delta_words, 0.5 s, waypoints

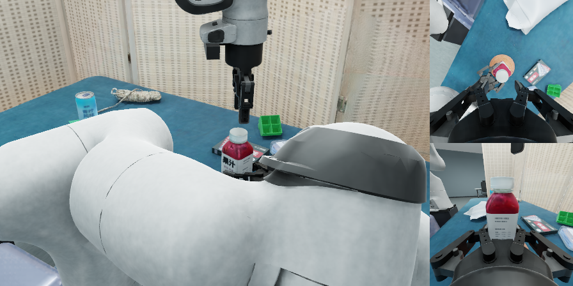R 56 529 767, -69 21 69, 71 1 70, 55. L 59 373 770, 0 100 0, -9 0 100, 62. Camera 622, 0 51 86, 100 0 0

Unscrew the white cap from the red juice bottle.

R right 4 up 6 tipaway 0 close 40 L down 2 away 1 tipaway 0 open 1
